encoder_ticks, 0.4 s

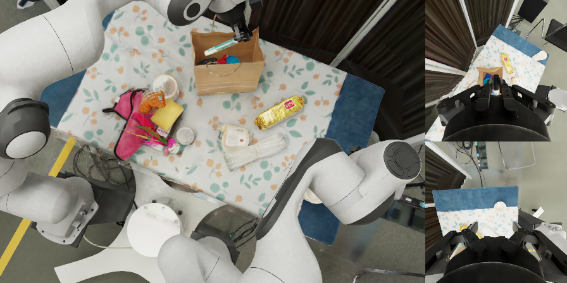R joints -11 -24 -19 -141 -9 118 22, 356 -472 295, 0 0 -100, -100 3 0, 85. L joints 6 19 -35 -92 -8 121 -10, 605 -97 358, 5 -37 -93, -86 -49 14, 15. Camera 149 -208 1248, 17 8 -98, 40 -92 -1
1926,1775,1827,445,1949,3387,2298,85,2111,2264,1645,998,1958,3419,1938,15

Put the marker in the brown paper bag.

1926,1775,1827,445,1949,3387,2298,85,2109,2282,1648,954,1961,3475,1956,0
